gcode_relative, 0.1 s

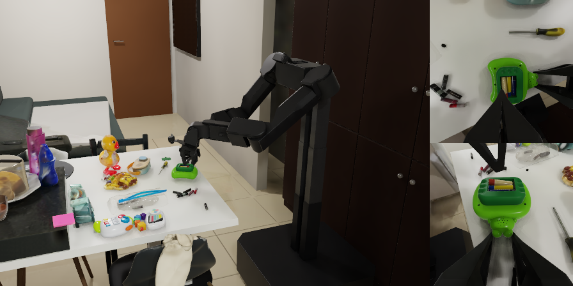R 521 -108 17, 37 72 -59, 89 -46 -1, 34. L 559 -15 83, 25 -15 -96, -48 -88 2, 0. Camera 1034 1684 820, -32 -88 -34, -94 34 0

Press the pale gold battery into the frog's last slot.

T1 G91 G1 X0.0 Y0.0 Z0.0 A0.0 B0.0 C0.0 S21.6
T2 G91 G1 X-0.9 Y0.1 Z-1.8 A0.1 B0.3 C-0.1 S0.0
